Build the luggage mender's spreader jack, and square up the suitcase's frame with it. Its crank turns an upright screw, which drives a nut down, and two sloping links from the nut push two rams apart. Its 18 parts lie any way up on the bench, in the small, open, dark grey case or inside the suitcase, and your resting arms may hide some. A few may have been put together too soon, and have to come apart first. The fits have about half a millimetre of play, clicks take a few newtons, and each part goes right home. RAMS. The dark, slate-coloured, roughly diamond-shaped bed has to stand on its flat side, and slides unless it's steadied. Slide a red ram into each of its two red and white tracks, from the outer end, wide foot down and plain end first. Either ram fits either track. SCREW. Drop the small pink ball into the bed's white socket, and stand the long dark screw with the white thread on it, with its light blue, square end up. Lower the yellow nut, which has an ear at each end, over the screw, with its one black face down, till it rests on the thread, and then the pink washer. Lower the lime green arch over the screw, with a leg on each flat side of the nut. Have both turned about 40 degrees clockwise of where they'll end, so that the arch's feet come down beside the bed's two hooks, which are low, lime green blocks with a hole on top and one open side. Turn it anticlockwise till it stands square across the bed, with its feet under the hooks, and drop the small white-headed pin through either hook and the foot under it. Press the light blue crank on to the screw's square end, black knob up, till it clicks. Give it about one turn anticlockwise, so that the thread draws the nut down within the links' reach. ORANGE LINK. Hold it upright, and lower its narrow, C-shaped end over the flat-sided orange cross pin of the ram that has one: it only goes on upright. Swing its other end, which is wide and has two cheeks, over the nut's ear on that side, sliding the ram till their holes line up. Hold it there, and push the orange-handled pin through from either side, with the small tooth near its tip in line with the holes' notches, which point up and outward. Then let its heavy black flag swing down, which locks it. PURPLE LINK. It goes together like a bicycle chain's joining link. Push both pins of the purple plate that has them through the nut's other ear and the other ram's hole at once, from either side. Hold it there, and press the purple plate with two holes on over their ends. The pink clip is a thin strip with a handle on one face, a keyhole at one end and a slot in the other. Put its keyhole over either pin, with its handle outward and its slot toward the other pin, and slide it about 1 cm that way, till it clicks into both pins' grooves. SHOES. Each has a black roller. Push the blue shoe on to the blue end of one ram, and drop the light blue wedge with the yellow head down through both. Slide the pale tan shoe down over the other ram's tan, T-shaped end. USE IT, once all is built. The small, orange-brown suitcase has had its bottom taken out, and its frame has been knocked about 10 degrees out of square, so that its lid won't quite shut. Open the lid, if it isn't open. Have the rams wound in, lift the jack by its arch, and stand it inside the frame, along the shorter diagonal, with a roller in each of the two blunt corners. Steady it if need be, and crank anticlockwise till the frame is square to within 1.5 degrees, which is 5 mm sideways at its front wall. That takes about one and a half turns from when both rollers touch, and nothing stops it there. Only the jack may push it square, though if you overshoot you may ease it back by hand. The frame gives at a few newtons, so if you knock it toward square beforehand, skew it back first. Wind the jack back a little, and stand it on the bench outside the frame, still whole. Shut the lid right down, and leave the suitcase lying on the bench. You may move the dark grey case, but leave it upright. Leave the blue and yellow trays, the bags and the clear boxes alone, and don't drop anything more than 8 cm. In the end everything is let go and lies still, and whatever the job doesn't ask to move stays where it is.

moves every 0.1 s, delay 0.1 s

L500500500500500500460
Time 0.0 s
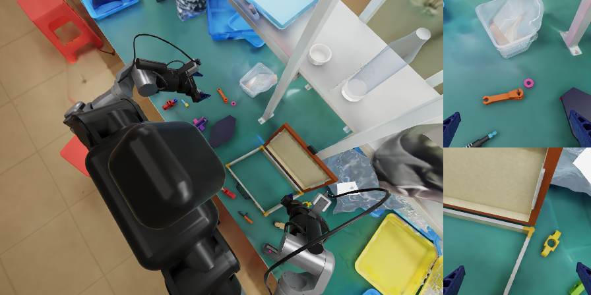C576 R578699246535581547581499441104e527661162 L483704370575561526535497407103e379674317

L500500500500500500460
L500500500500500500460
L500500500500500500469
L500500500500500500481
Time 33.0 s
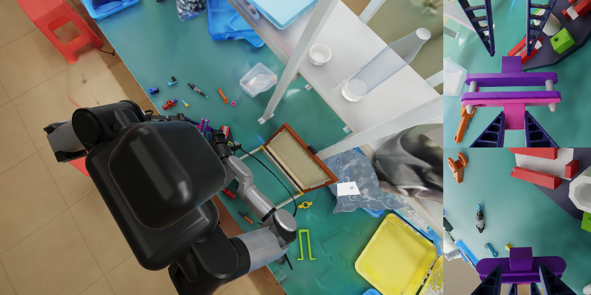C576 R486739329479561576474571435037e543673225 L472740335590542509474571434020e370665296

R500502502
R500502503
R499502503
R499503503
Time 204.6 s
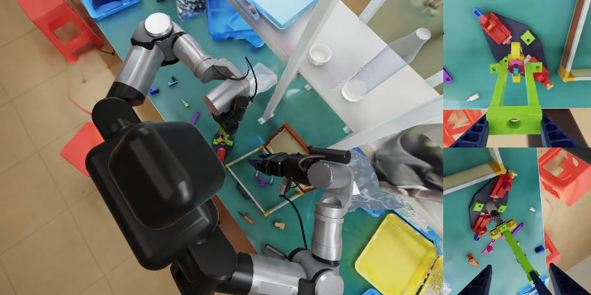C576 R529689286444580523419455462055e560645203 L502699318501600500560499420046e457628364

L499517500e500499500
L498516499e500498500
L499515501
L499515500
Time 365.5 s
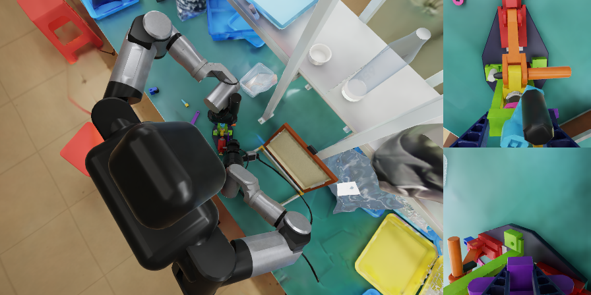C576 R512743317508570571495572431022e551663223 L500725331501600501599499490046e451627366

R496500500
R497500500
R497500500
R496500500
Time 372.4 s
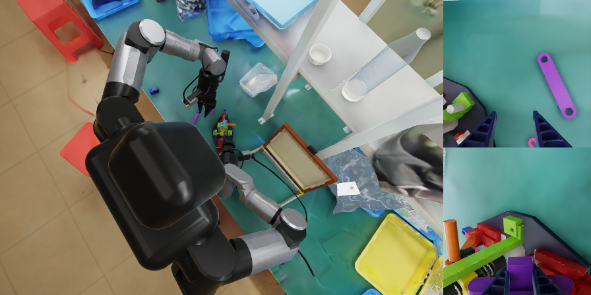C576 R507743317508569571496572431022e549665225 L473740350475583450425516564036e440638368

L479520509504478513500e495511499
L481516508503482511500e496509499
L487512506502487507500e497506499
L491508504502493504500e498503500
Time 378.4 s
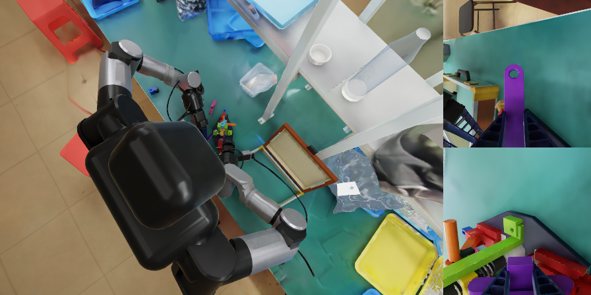C576 R507743317508569571496572431022e549665225 L482739314527553420465583543018e414655362

L512496496501495479490e477512487
L511495500503494480490e476511487
L509496504504492481490e476509486
L507497507506492482490e477507486
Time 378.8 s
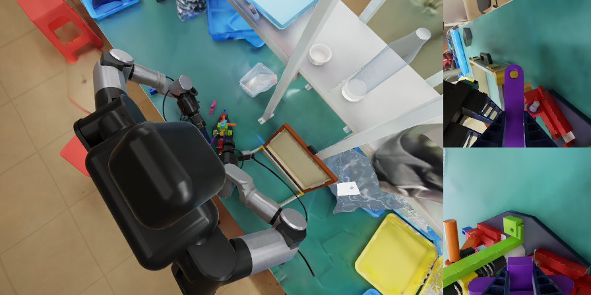C576 R507743317508569571496572431022e549665225 L487737314548545425489588545018e405660357

L504499511507492485490e478506486
L503498513508492487490e479504486
L500500515509492488490e479503486
L498500516509492489490e481502486
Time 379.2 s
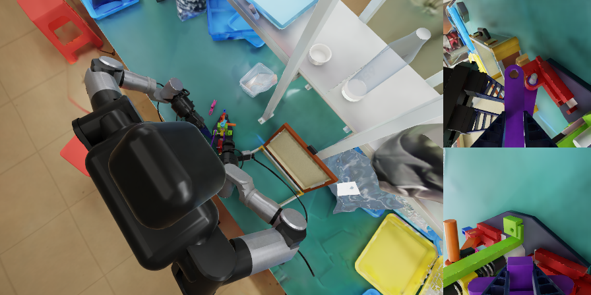C576 R507743317508569571496572431022e549665225 L488737320565542436502583556018e396662352

L497501517509493491490e482500487
L496501516509494493490e484499489
L495501515508494495490e486498490
L494501512507495496490e487498491
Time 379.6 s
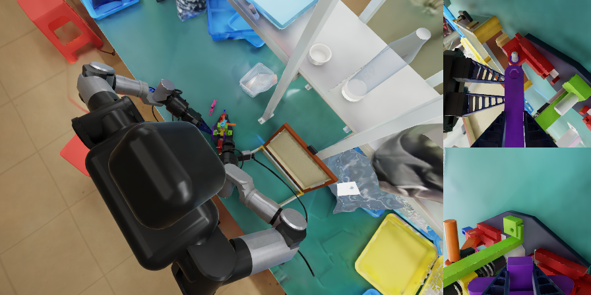C576 R507743317508569571496572431022e549665225 L487737326575541448505574567018e390662347

L495501510506496497490e490498492
L497500507504497498490e493499495
L498500504502498499490e496499497
Le498500499
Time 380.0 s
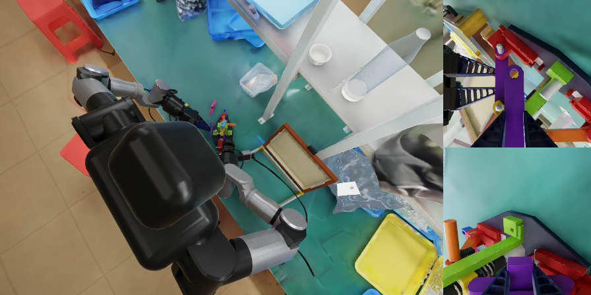C576 R507743317508569571496572431022e549665225 L486737329578542454505570571018e387662345

hold
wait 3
L502502495500500500505
L504504491
L504504487
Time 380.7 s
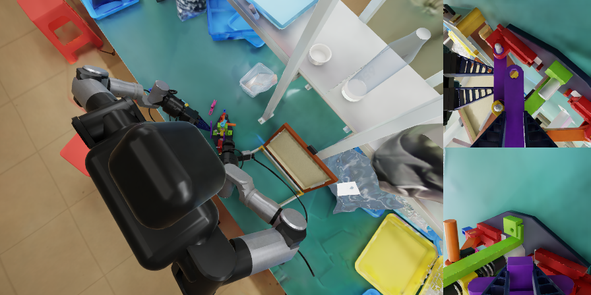C576 R507743317508569571496572431022e549665225 L486738328579542454504570571018e387662344

L505504487
L505504487
L505504487
L505504487
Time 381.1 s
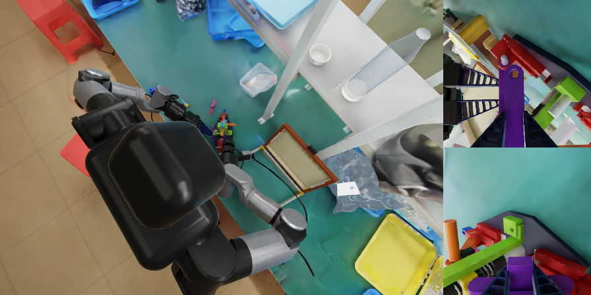C576 R507743317508569571496572431022e549665225 L488740323579542455504570572018e387665343

L505504486
L505504487
L505504487499501500500
L505502492
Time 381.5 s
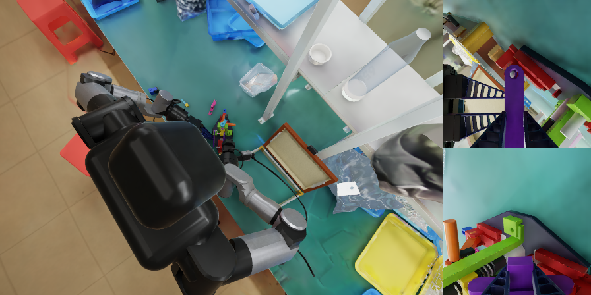C576 R507743317509569571496572431022e549665225 L490741318578542454504570571018e388667342

L506501497
L506501500
L506501499
L506501499
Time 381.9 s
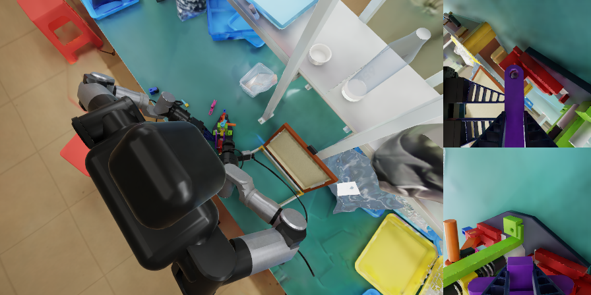C576 R507743317509569571496572431022e549665225 L492742317578541454505570571018e389668342

L506501499
L506500499
L505500499
L504500499
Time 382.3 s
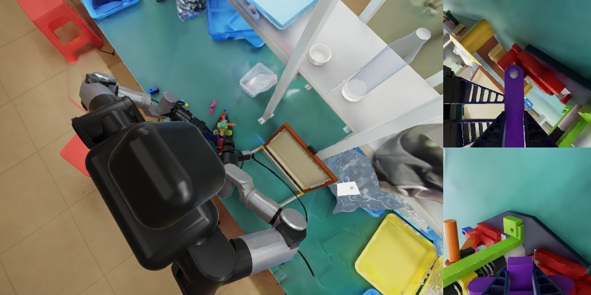C576 R507743317509569571496572431022e549665225 L495742317578542454505570571018e391669342

L504500499
L505501499
L504501499
L502500499
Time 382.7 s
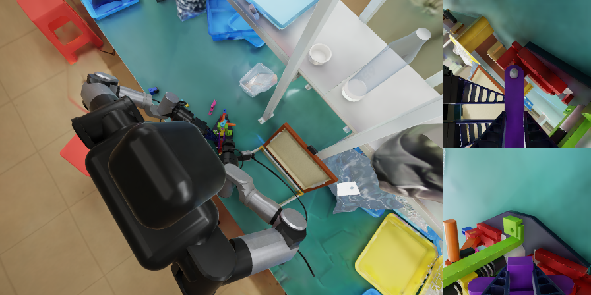C576 R507743317509569571496572431022e549665225 L496742317578542454505570571018e392669343

hold
hold
hold
L500500500500500500514
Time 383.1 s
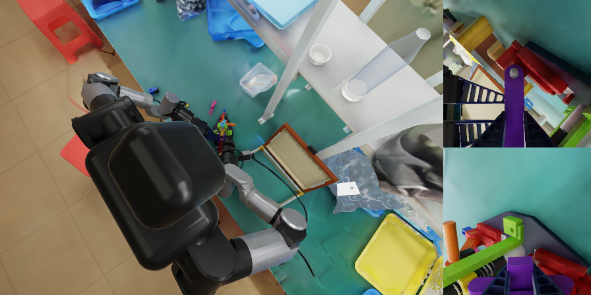C576 R507743317509569571496572431022e549665225 L496742317578542454505570571018e392669343

L500500500500500500509
L500500500500500500505
hold
hold
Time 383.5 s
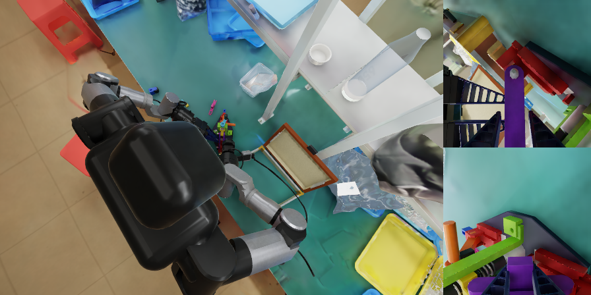C576 R507743317509569571496572431022e549665225 L496742317578542454505570571028e391668343

hold
L493496504
L485492509
L484484510
L488478508
L494465504
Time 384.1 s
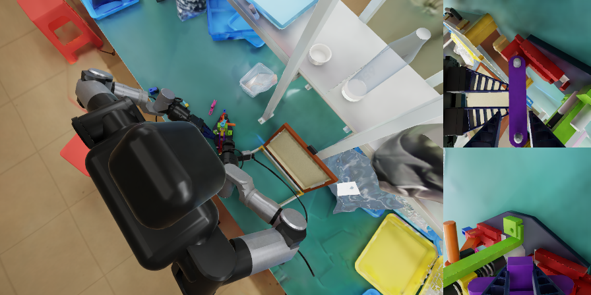C576 R507743317509569571496572431022e549665225 L491736320578542454505570571028e388662345

L497457501
L500471498
L500491498
hold
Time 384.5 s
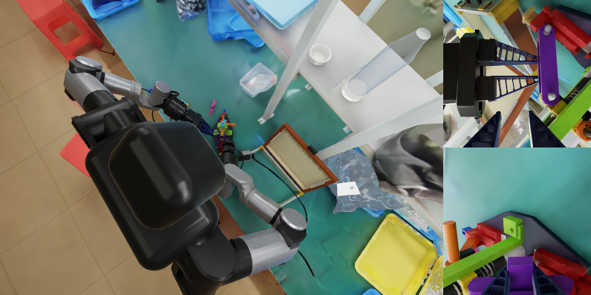C576 R507743317509569571496572431022e549665225 L491725320578541454505570571028e384654347

hold
L499500499500501500500e500500500
L498499494501504499500e501500501
L498497486502508498500e503500503
L496496478504512497500e505500505
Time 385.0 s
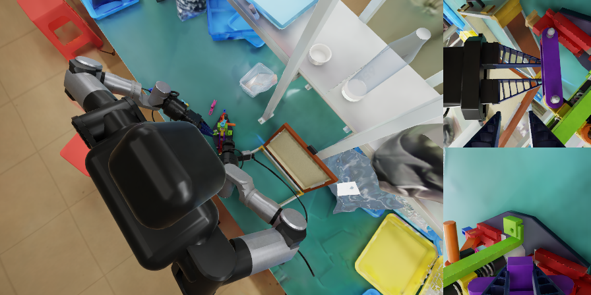C576 R507743317509569571496572431022e549665225 L490725318576541450510569572028e385654348

L493495472505515497500e507499507
L490496467506518497500e508498508
L486497464507521496500e510499509
L480499463508524496500e511498510
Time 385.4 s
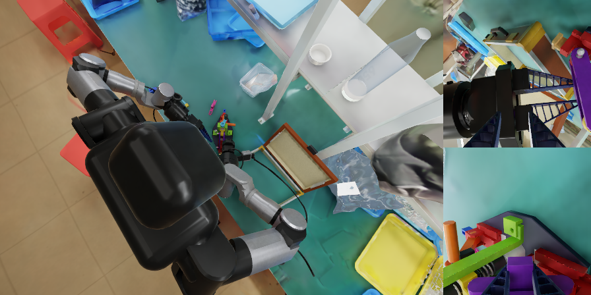C576 R507743317509569571496572431022e549665225 L486723305563543436531562572028e388654351

L473502465509526497500e512497511
L468504469510528497500e513496511
L464508474512529498500e513495511
L460513482514529498500e513494511
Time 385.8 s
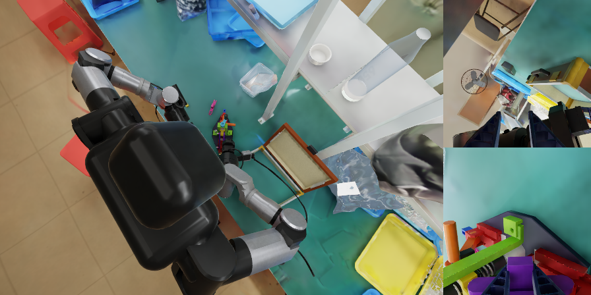C576 R507743317509569571496572431022e549665225 L473726292536553423561549562028e393652355

L457515490515530498500e513493511
L456519500516530499500e514492511
L459520511518529499500e514492511
L461521522520528500500e513490510
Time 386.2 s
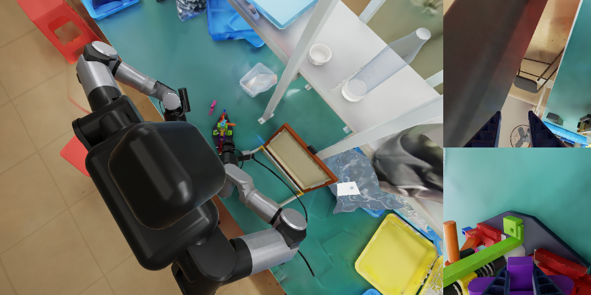C576 R507743317509569571496572431022e549665225 L455734292505571430584535541028e398649359

L465520532520527499500e512490509
L471519540521525499500e512489509
L478516547522523499500e512489508
L485512550522522499500e511489507
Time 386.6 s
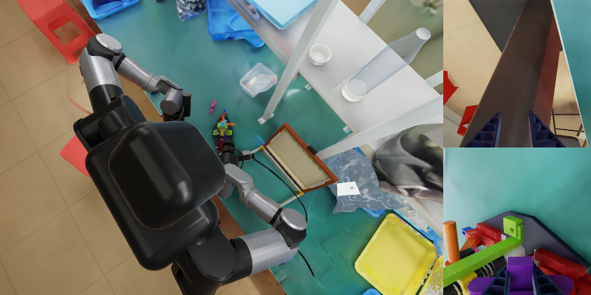C576 R507743317509569571496572431022e549665225 L442743308485589458596524517028e403645363

L491508553522520498500e510490506
L498504553522517497500e508489505
L502500552521515497500e507489505
L506496549519514497500e507490504
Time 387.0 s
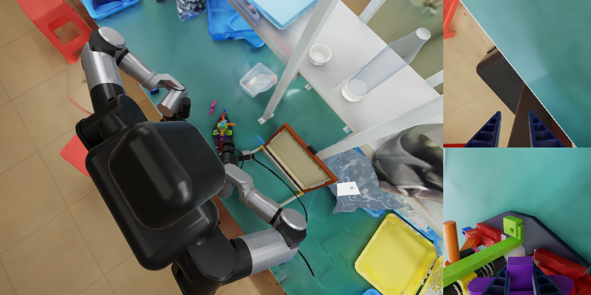C576 R507743317509569571496572431022e549665225 L441745330482598493598518498028e406641365

L509493545517511497500e506491503
L510491539515509497500e505492503
L510491533513508497500e504493502
L509492525511506498500e503495502
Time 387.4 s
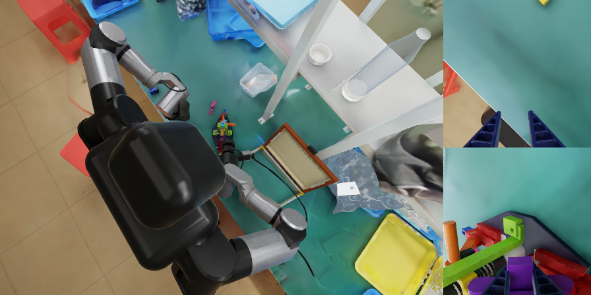C576 R507743317509569571496572431022e549665225 L445742347487598517598515488028e408638366

L506493518508504498500e502497501
L504496510504502499500e501497501
L501498504e500498500
hold
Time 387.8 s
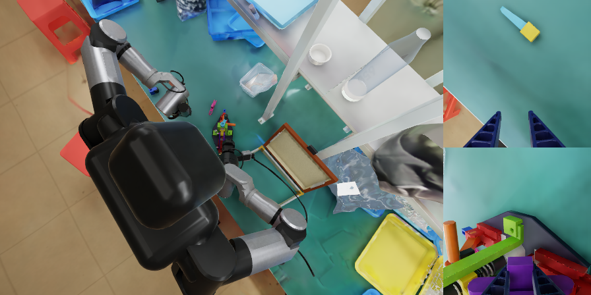C576 R507743317509569571496572431022e549665225 L447741352490596525598514485028e409636367

hold
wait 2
L502502503501501499500e502502500
L510507509505502498500e509509501
L522513515510505497500e520518502
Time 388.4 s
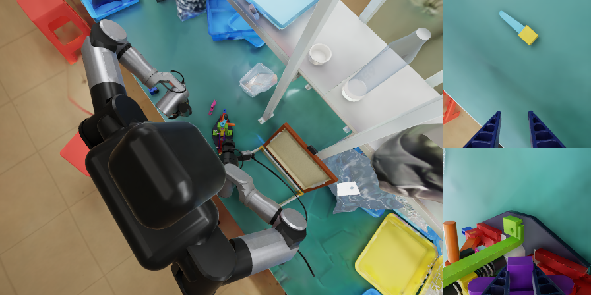C576 R507743317509569571496572431022e549665225 L448742353492596528598513485028e412639367

L534514520515508495500e530524502
L544512522518510492500e537524500
L552507521519512490500e542522498
L557500517519513489500e543518496
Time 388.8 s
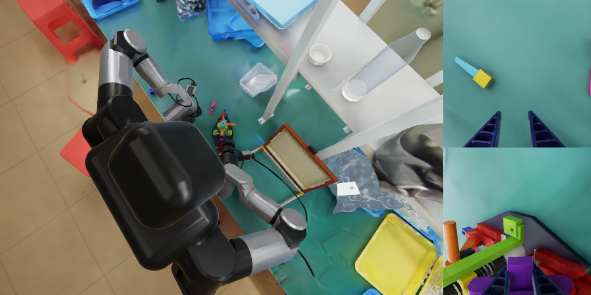C576 R507743317509569571496572431022e549665225 L467746362508586551596507474028e424647367

L556494513518513488500e540514495
L546492508514512489500e532509494
L528494504509508493500e520504496
L511497502504503498500e509502498
